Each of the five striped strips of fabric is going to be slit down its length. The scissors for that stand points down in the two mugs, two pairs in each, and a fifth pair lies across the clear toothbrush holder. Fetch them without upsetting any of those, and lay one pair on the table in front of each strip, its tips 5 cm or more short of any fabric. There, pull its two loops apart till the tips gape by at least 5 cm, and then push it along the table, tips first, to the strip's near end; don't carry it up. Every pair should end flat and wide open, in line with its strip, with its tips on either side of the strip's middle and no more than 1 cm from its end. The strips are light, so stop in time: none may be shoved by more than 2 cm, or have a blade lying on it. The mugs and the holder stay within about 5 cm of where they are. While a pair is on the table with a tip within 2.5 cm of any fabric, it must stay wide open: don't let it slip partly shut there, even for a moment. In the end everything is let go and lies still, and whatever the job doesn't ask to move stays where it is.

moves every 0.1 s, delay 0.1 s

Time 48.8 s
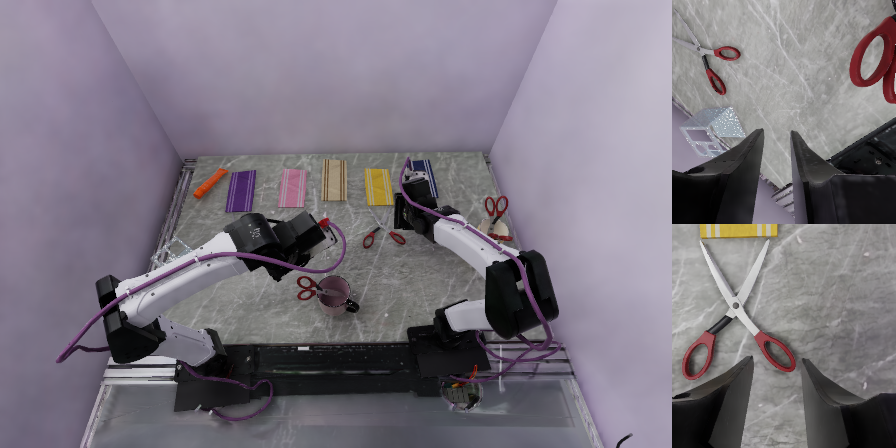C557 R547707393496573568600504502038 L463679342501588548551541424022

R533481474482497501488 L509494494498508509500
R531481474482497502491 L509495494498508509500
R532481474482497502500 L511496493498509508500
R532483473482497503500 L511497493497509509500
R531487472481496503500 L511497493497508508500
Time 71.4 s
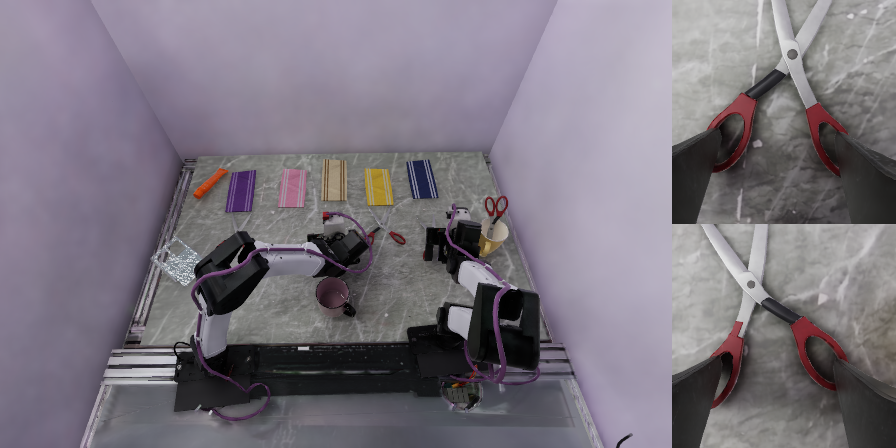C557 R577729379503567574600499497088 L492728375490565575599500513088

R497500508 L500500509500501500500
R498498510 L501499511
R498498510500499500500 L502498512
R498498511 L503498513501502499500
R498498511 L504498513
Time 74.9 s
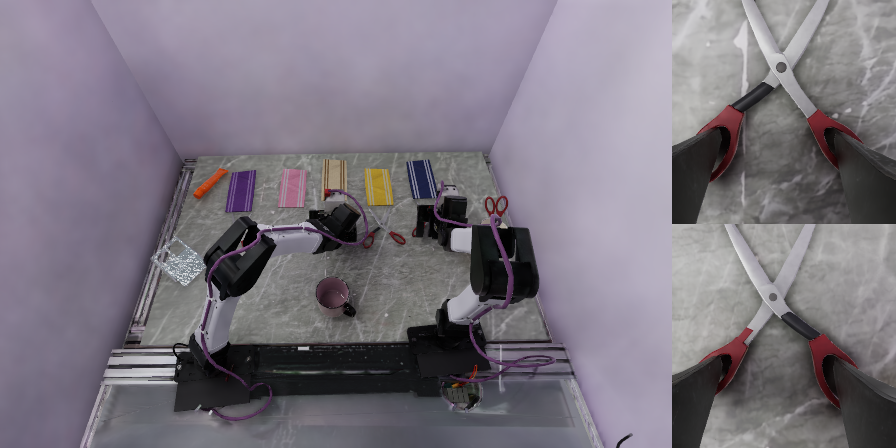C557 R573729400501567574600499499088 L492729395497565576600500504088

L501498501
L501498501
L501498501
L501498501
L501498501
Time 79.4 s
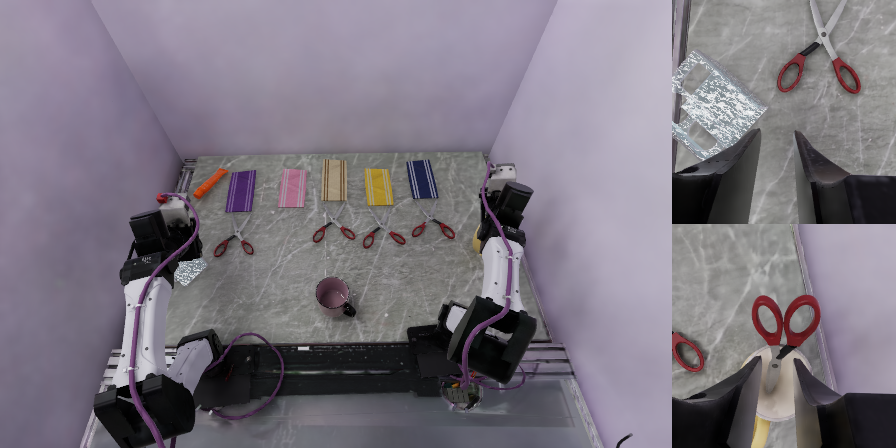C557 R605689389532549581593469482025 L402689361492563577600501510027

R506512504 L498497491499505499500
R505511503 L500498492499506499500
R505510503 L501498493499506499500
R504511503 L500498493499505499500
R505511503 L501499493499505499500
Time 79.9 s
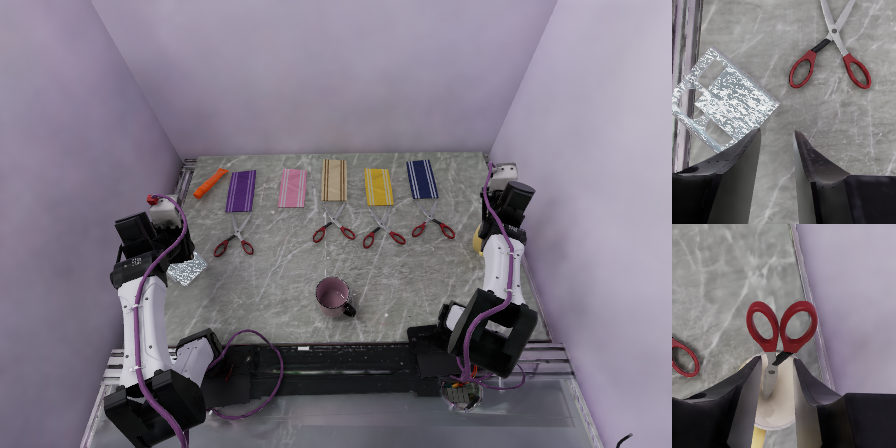C557 R606690390532549582593469482025 L398688359492563577600501509027

R504510502 L503500494498505498500
R503509501 L506501495498505498500
R501508500 L508502497498505498500
R501508500 L508503497498504498500
R501508500 L508504497498504498500
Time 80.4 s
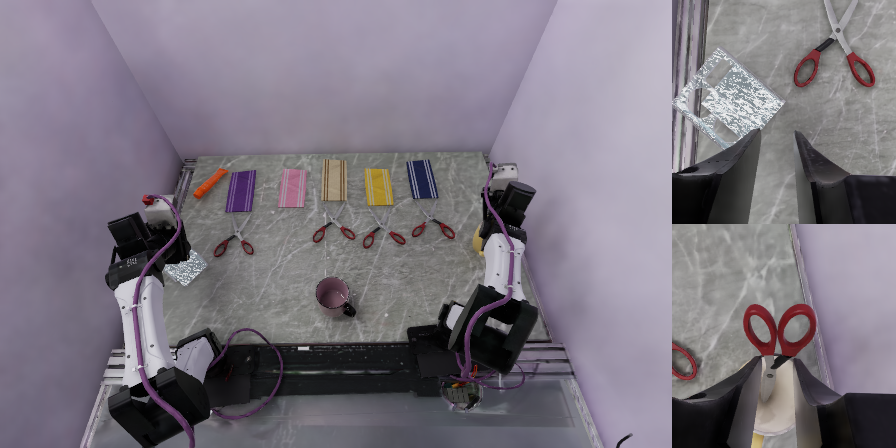C557 R607691390531548582594469482025 L396687358492563577600502508027

R501505500 L508503497498504498500
L507503497499503498500
L505502498
L502501499
hold
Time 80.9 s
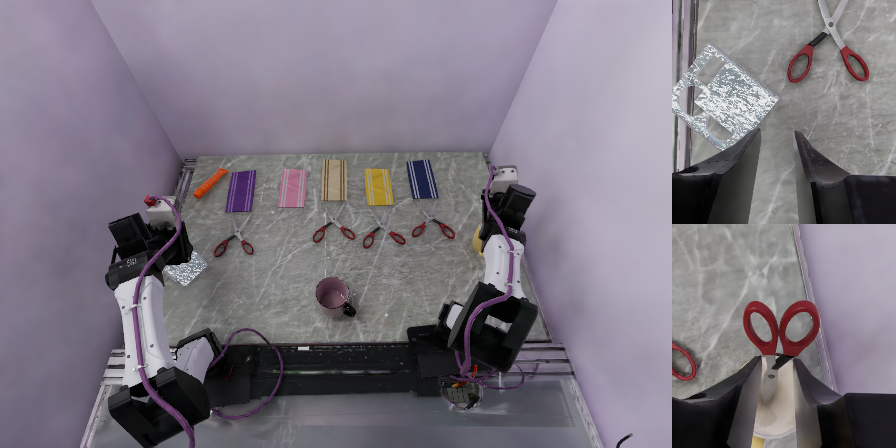C557 R607693391530548582594470483025 L398688358496564577600500506027

hold
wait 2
R502502504499502500500
R504504509498502501500
R504503509
R505501511
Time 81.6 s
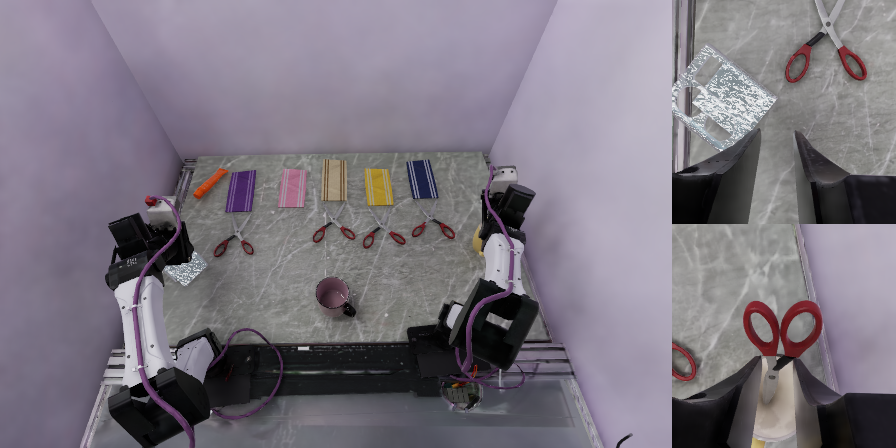C557 R607695391530551581594471483025 L398688358496564577600500505027

R506493513502503499500
R506489514503503499500
R506488515503503499500
R505486515504502499500
R504485514505502498500
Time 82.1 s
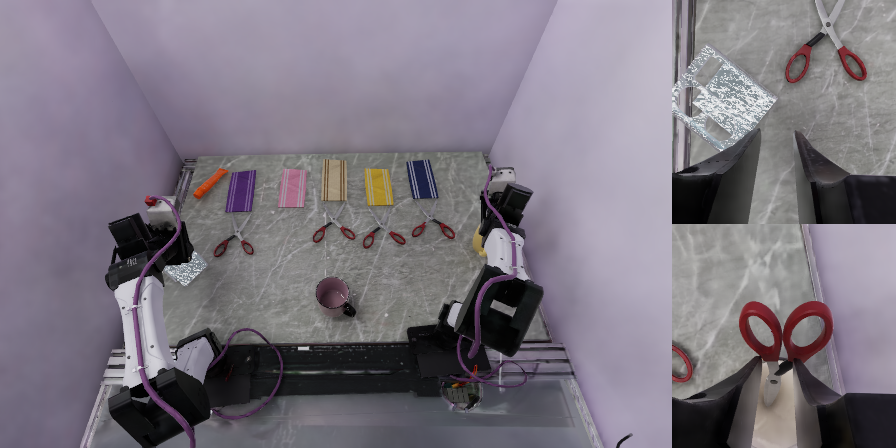C557 R609699393530554579594472483025 L398687358496564577600500505027

R504487514505502498500
R504488515504502498500
R504489514504501499500
R503488512503501499500
R502486510504501499500
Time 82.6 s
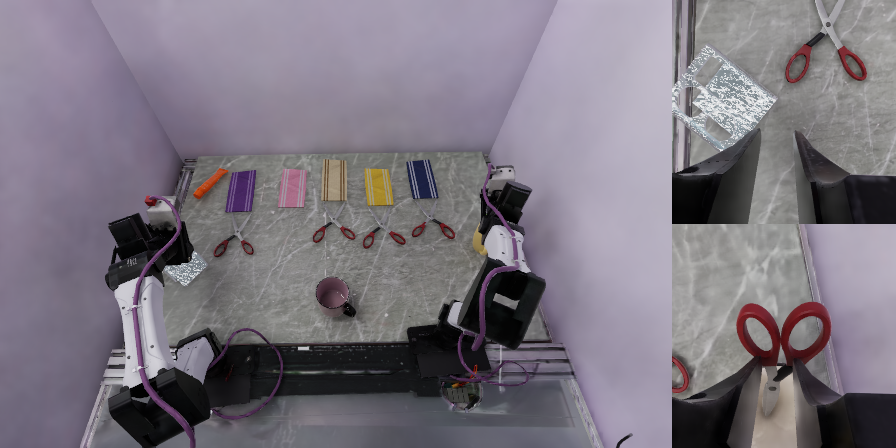C557 R610700395531553579594471483025 L398687358496564577600500505027

R502484509504502499500
R502485509504501499500
R502485509504501499500
R502487508504501499500
R501492505
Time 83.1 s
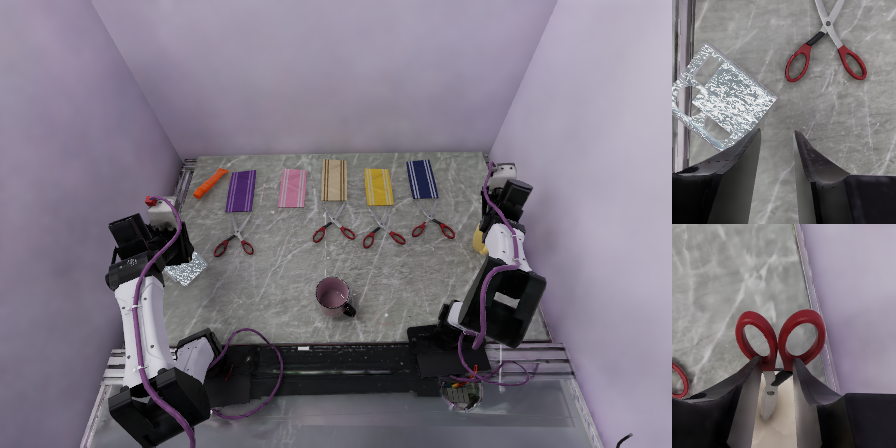C557 R610698396531551580594471482025 L398688357496564577600500505027

R500498502
hold
hold
hold
hold
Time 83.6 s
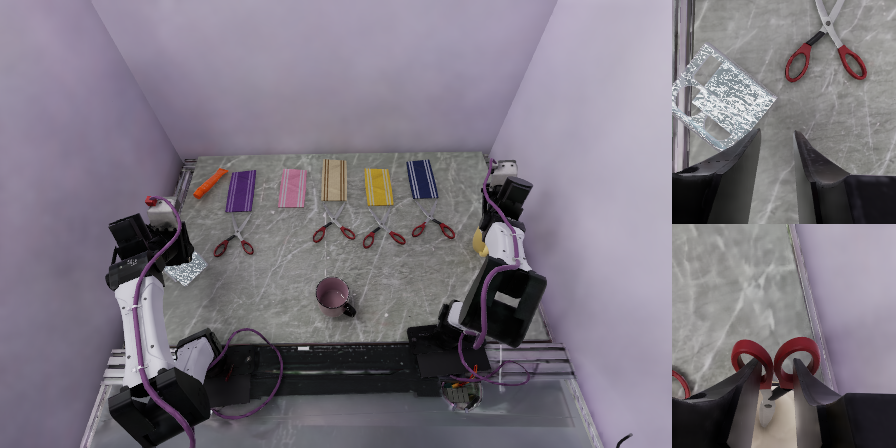C557 R610696398532550580594471480025 L398688357496564577600500505027

hold
R499501500499500500494
R499502500499500500494
R499502500499500500476
R500501499500500500480
R500501499500500500484
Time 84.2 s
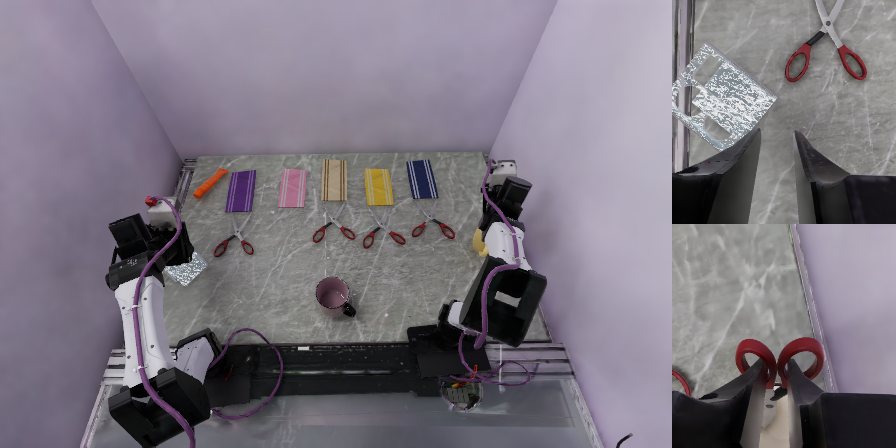C557 R610697398532550580594471481016 L398688357496564577600500505027

R500501499500500500485
R500501499500500500485
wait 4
R499493503
R499485507
R498473513
R498462518
R497454520500499500490
R497454518
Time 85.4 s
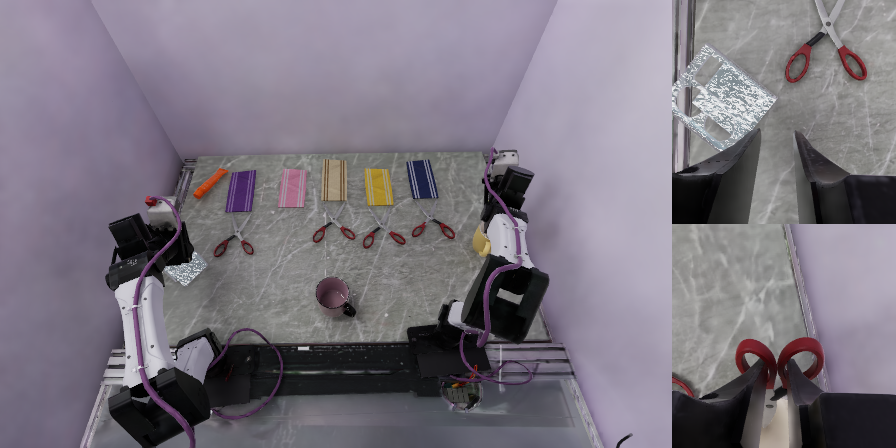C557 R610689402532549581594471481016 L398688358496564577600500505027

R495453515498496501490
R493452513497495501490
R487459507494491502490
R480466503493487502490
R468486492490481502490
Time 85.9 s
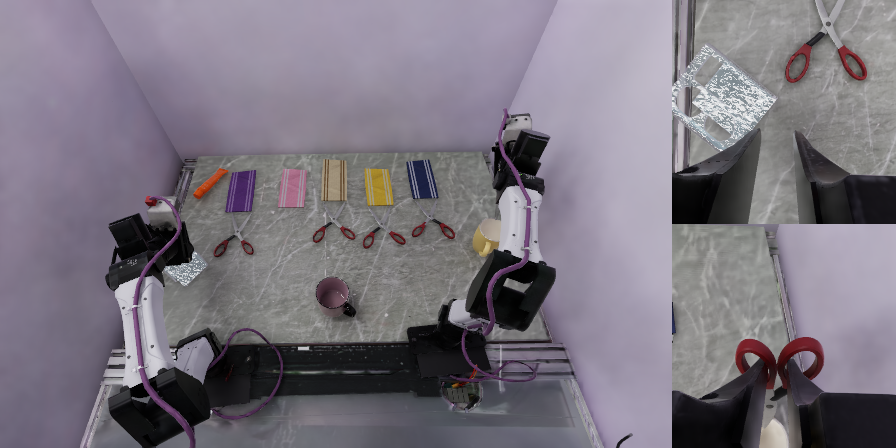C557 R609667409530546583594471483016 L398688358496564577600500505027

R460502483487476502490
R453513476485472502490
R449511472486470502490
R459501478492476501490
R458498478494476500490
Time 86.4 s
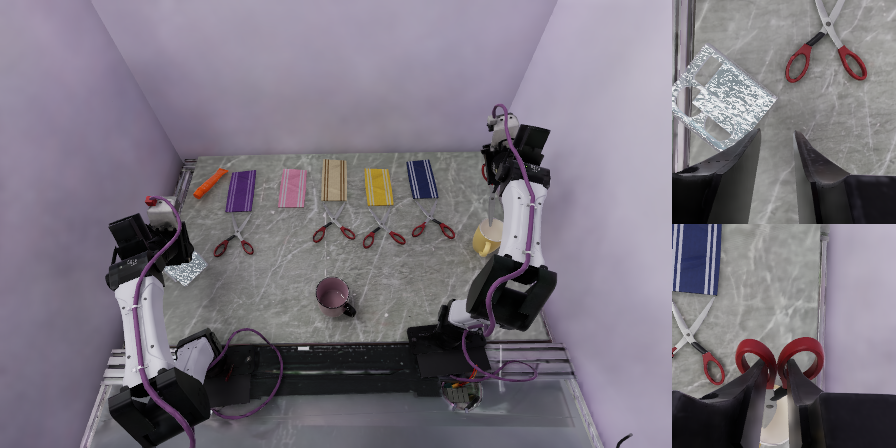C557 R597669404508560580596474510016 L398688358496564577600500505027

R457499478494475500490
R464499482495479500490
R461501479493477499490
R458502477492475499490
R465500481494479499490
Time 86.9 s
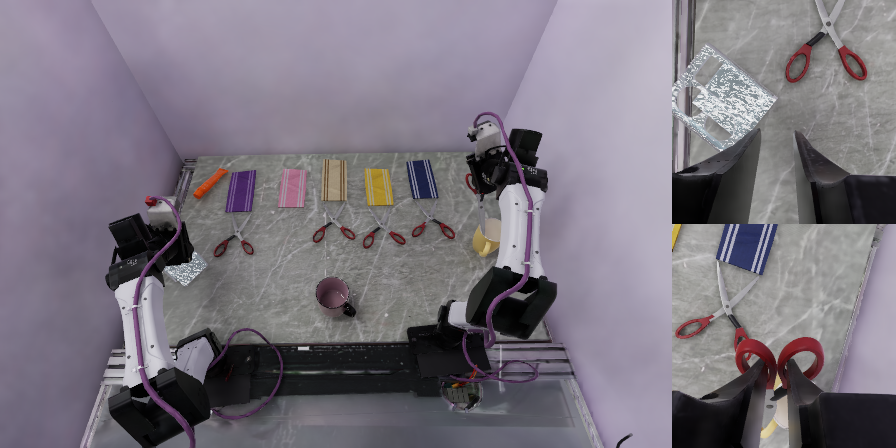C557 R586671398491566574591476533016 L398688358496564577600500505027

R461500478494477499490
R460501476494476499490
R465499479495479499490
R461500478494477499490
R460501476493476498490
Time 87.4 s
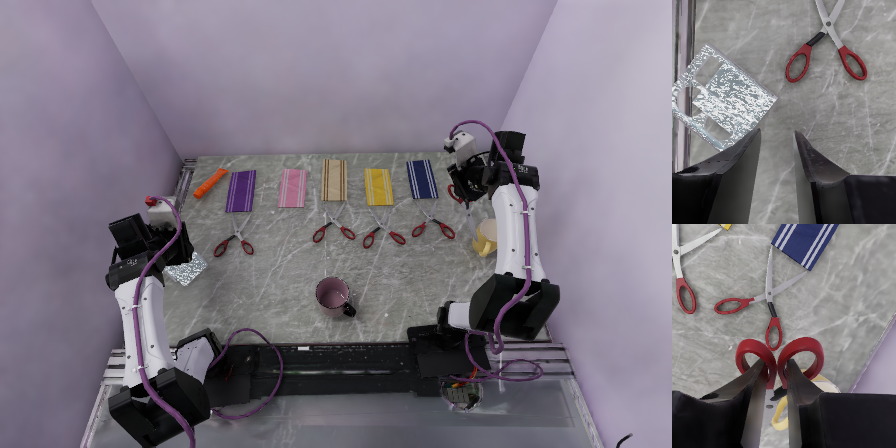C557 R574674392476573564581478555016 L398688358496564577600500505027

R466500480495480499490
R463502477493478498490
R462503476493477498490
R468501479494481498490
R464504477493478497490
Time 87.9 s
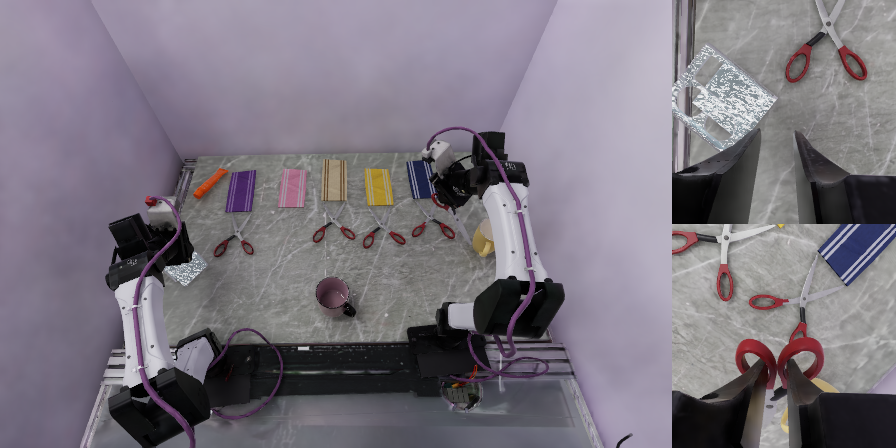C557 R562676386465578553564479574016 L398688358496564577600500505027

R464506476492478496490
R472505480493482497490
R469507479492480496490
R469509479492479494490
R475507482493483495490
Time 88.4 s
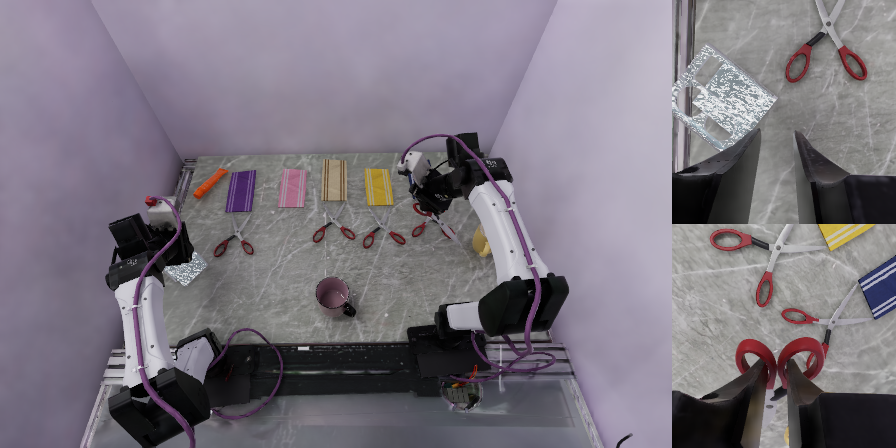C557 R549677381458582539545481587016 L398688358496564577600500505027

R470508480493480494490
R471508479493480492490
R478506482494484493490
R472508480494481492490
R473510480493481491490
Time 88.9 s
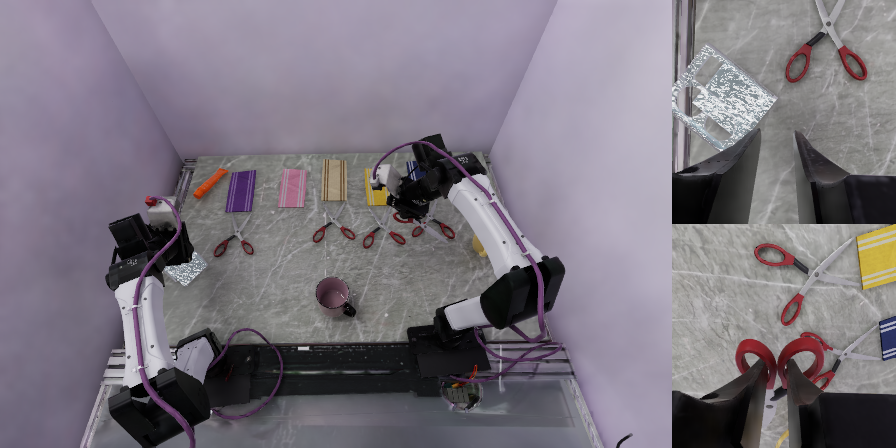C557 R536681376456587524521484596016 L398688358496564577600500505027

R480507484494484492490
R474509482494481492490
R475510482495480491490
R482507484496484492490
R475509482496481491490
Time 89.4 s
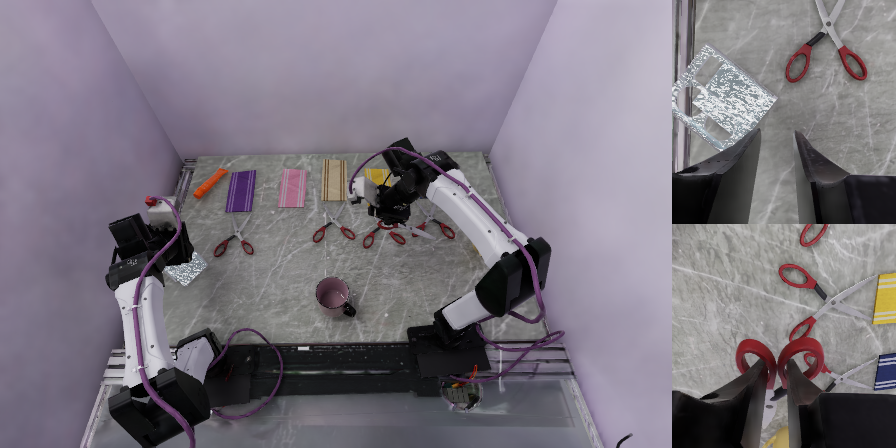C557 R525684372460591512499486599016 L398688358496564577600500505027

R475510482496480490490
R482507486497484491490
R477510484496481490490
R477511484497480489490
R483508487498483490490
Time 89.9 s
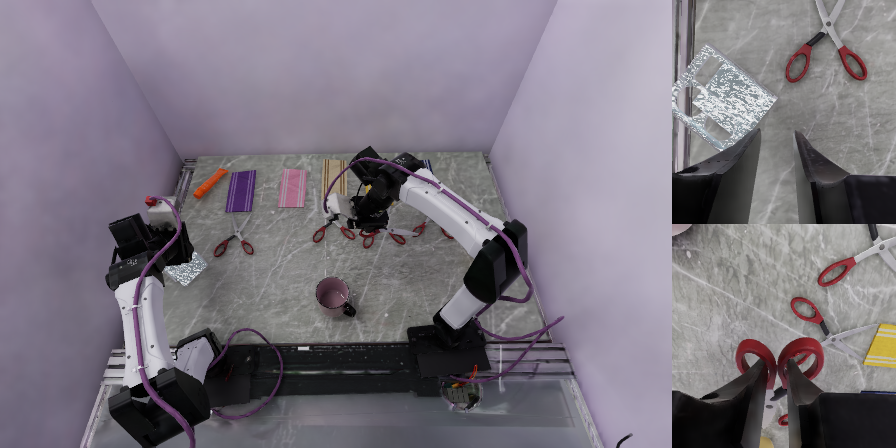C557 R514688368466594504477488597016 L398688358496564577600500505027

R478511484498480490490
R478513485498480489490
R484508490499484490490
R480512487499481489490
R479513487499479488490
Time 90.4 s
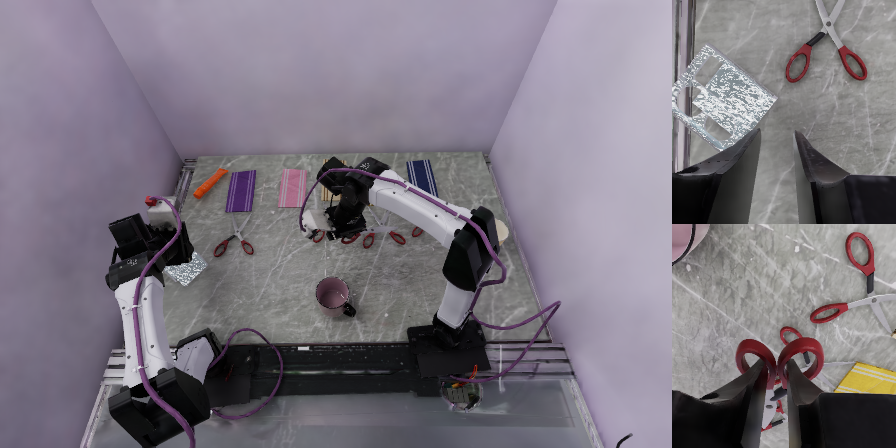C557 R501692366474596498456489589016 L398688358496564577600500505027

R485508489500482490490
R481512488500480489490
R482515487500479488490
R487510491500482490490
R483514489500480489490
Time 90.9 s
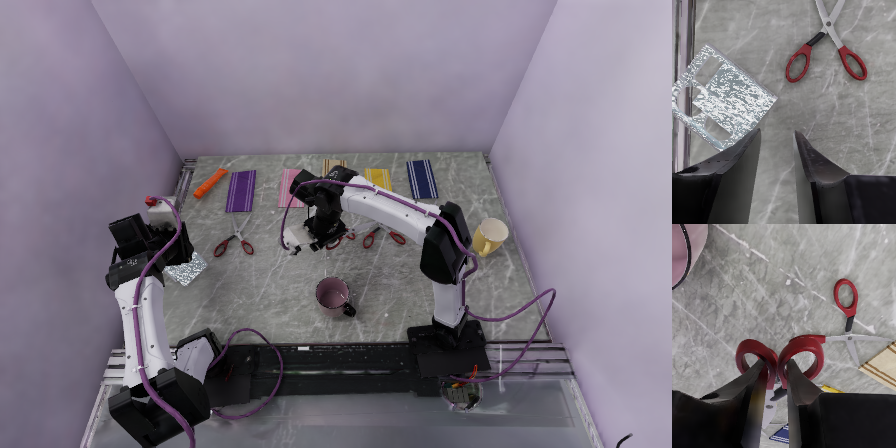C557 R490697364481598497437490577016 L398688358496564577600500505027

R483515489501478488490
R487510491501482490490
R484514490501479490490
R484516489501477489490
R489511493501481490490
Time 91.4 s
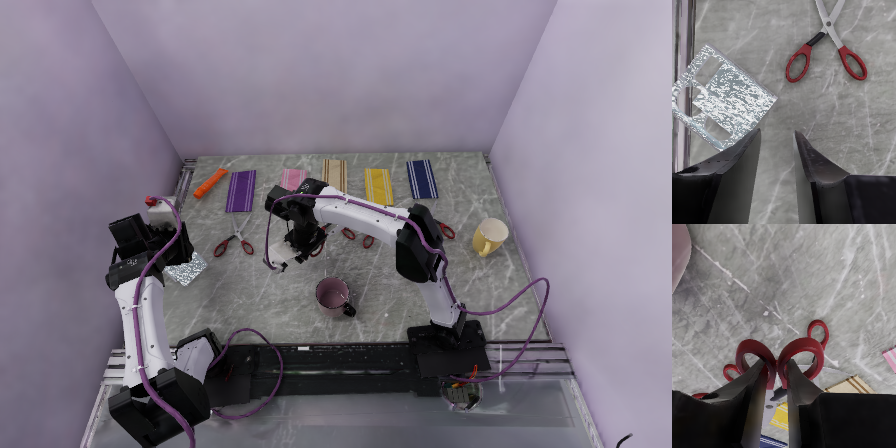C557 R479703362488599498421492561016 L398688358496564577600500505027

R485515492500479490490
R485518491499477490490
R489512493499480491490
R487516492499478492490
R486518490499475491490
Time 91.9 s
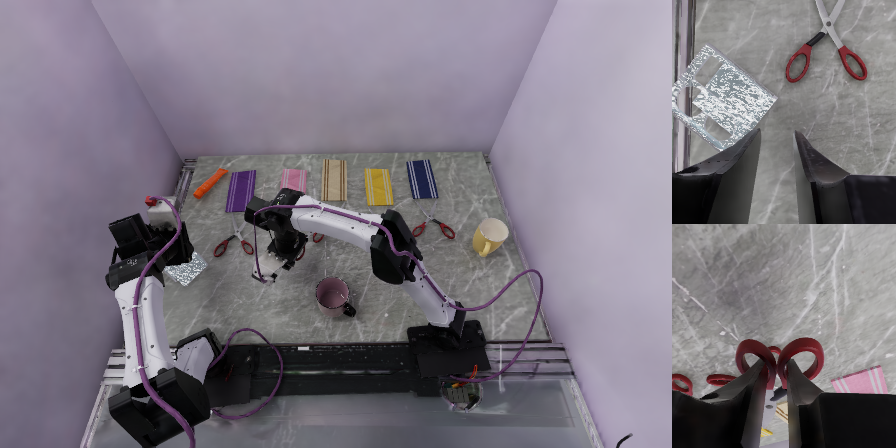C557 R467710363491600500410492542016 L398688358496564577600500505027

R490513492498479492490
R489518492498478492490
R493520491498478491490
R498516492498481492490
R501519492498483492490
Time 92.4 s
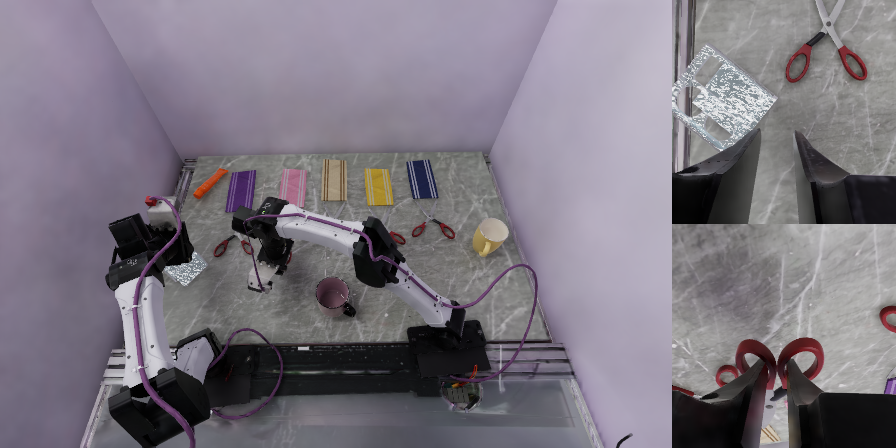C557 R457716363492600500402492520016 L398688358496564577600500505027

R506519492498485492490
R506518493498486493490
R506518494498487494490
R508519494498489493490
R510520493497491493490
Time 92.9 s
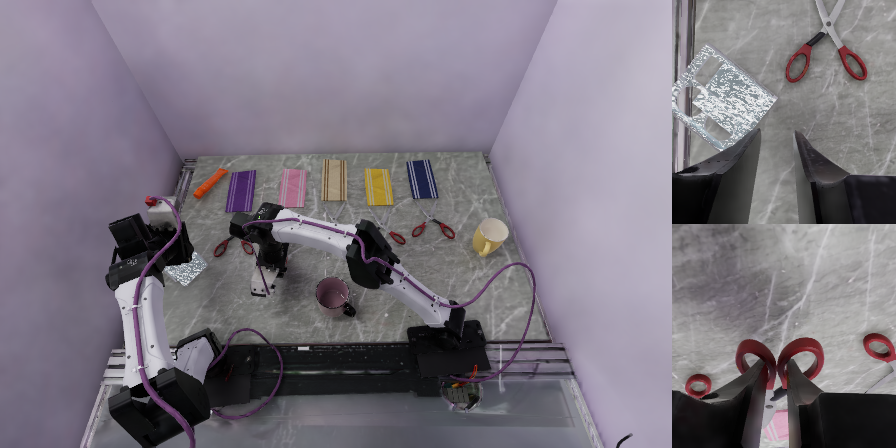C557 R454721363493600499400493506016 L398688358496564577600500505027

R510520493497492493490
R512520493497492493490
R512519493497493493490
R512517493497493493490
R512513494497495493490
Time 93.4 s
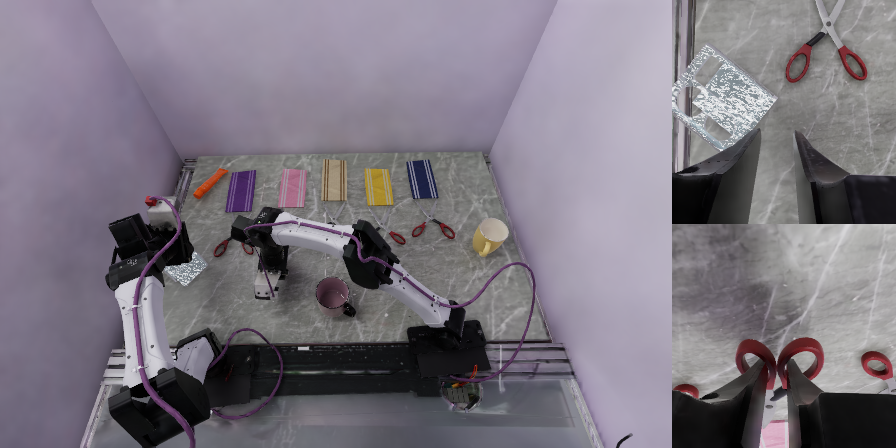C557 R453725363493600499400493500016 L398688358496564577600500505027

R512510493497496493490
R514510493497497493490
R514509493497497493490
R514508493497497493490
R513506493497497494490
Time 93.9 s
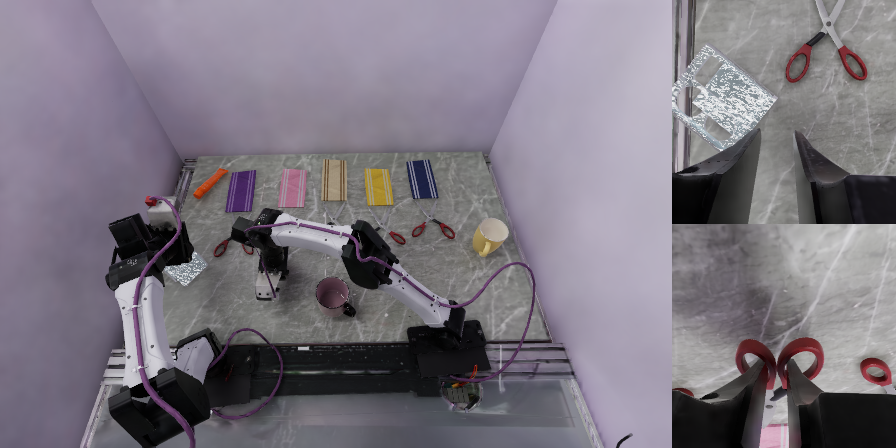C557 R453726363494600499400494498016 L398688358496564577600500505027

R512505494498498494490
R510504495498499495490
R506502496499500497490
R503501498
hold
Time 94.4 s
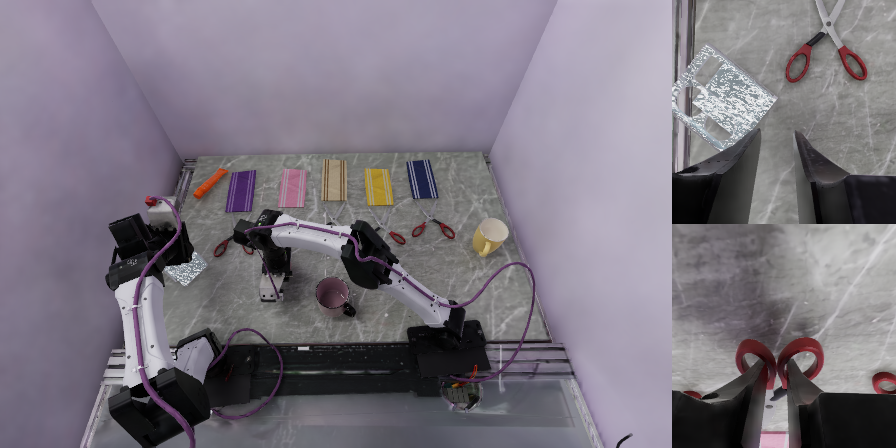C557 R456728362499600497400499496016 L398688358496564577600500505027

hold
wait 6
R499503500 L500499500
R499508500
R498510500
R495509502
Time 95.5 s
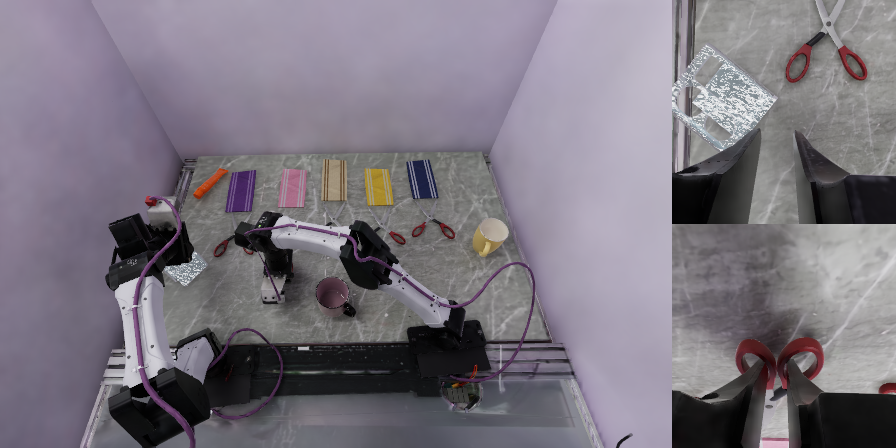C557 R458730361502600496400501496016 L398688358496564577600500505027

R493504503501500503490
R493502503501500503490
R494501503501500503514
R495501502
R495496502501500502507
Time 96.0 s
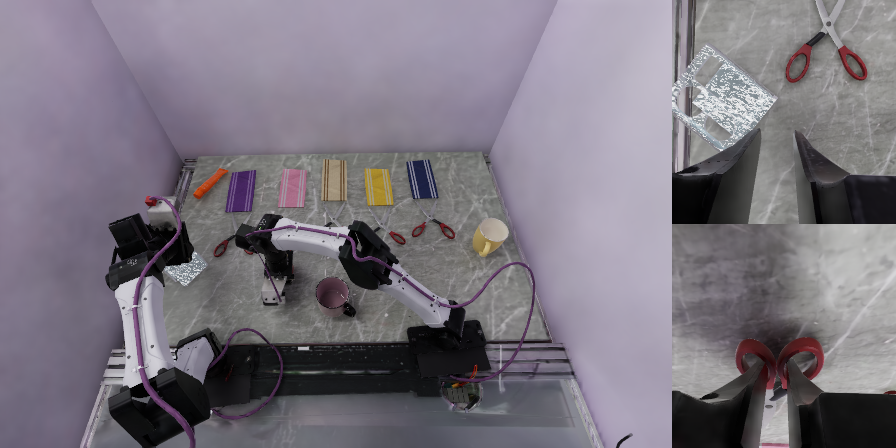C557 R458731361501600496400501495021 L398688358496564577600500505027

R496490502
R497480502500501502500
R498471502500502503500
R504460502499506503500
R512453502498509503500
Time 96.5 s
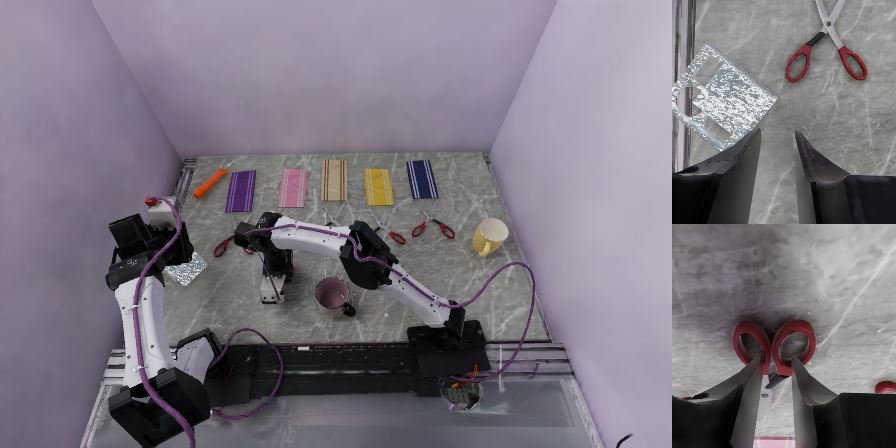C557 R457729361500600497400500496023 L398688358496564577600500505027

R514450502497511503500
R520444504497514505500 L505501500
R526441507497517507500 L509502501
R530447508496517507500 L511503501
R538456508495518506500 L519507502501500499500
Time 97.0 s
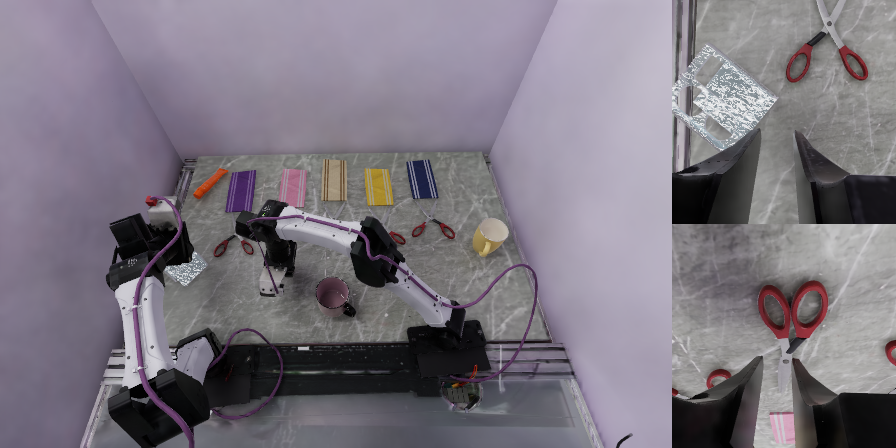C557 R462717362498600496400498507023 L399688358496564577600501505027

R541467507494519506500 L525512502501500498500
R544475507494519505500 L530516502
R541475509495520507500 L531517504502499497500
R536473512496520510500 L530515506503497498500
R534473511497519511500 L529515507504496498500
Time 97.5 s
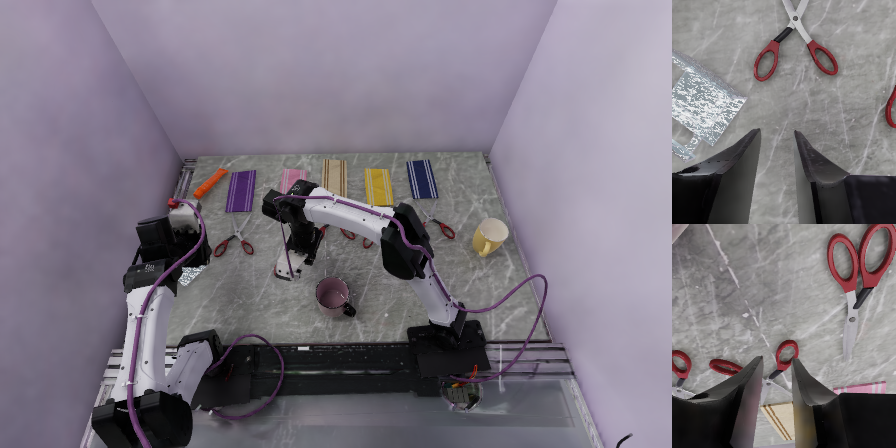C557 R480708365496600492404499527023 L410691358501564577600500499027

R535473511497519510500 L529514507504496498500
R535474511497519510500 L528514508504495497500
R535475510496519510500 L526513508504494497500
R536477510496519509500 L525515509504494497500
R537477510496518509500 L525517509504494498500
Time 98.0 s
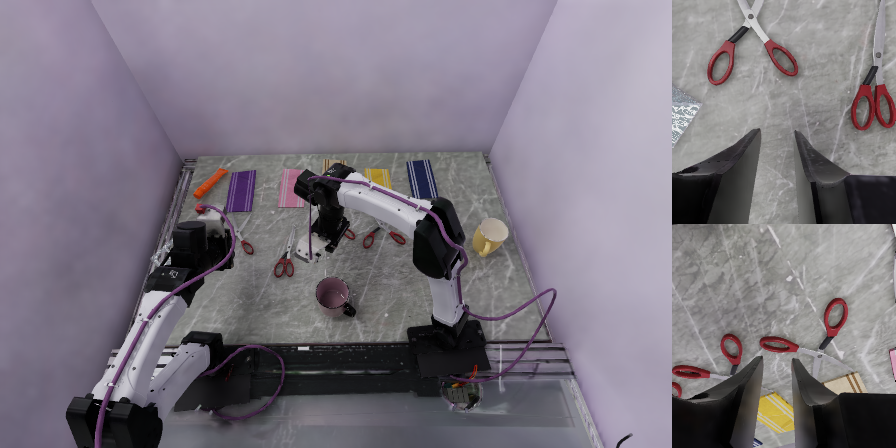C557 R496701369488599491412494548023 L424697359505563578600498496027

R537478508496518509500 L524518509504494498500
R539478507495518508500 L523520508504494498500
R540478506495518508500 L522520508505494497500
R540478504494517507500 L522519509505495497500
R542480502494517507500 L523518509505495497500
